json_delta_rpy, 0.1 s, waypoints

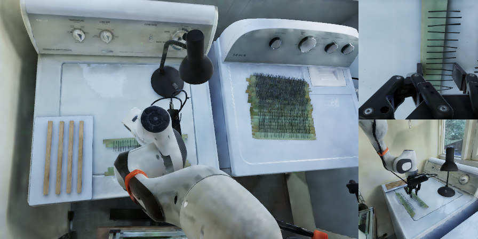R 414 168 21, 0 -1 -100, -99 -13 0, 47. Camera 278 222 875, 26 -20 -95, 2 -98 21

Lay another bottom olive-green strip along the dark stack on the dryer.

{"arm": {"position": {"x": -5.5, "y": -16.6, "z": 87.6}, "rotation": {"roll": -4.9, "pitch": -1.4, "yaw": 4.4}, "grip": 0.43}}
